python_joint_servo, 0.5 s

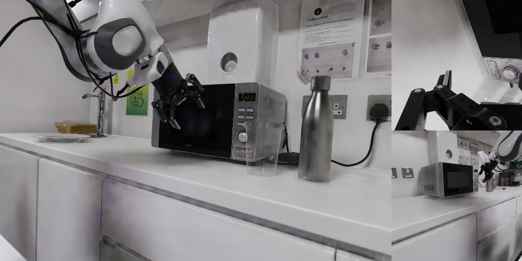R joints -11 -25 4 -163 -3 182 112, 503 -58 137, 69 -11 -72, 63 -39 67, 88. Camera -28 -469 131, 80 59 -4, 60 -80 5
arm.servo_j([-0.186, -0.444, 0.070, -2.851, -0.048, 3.179, 1.954])
arm.gripper.move(0.088)

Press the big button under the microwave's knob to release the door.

arm.servo_j([-0.200, -0.379, 0.049, -2.900, -0.039, 3.461, 2.227])
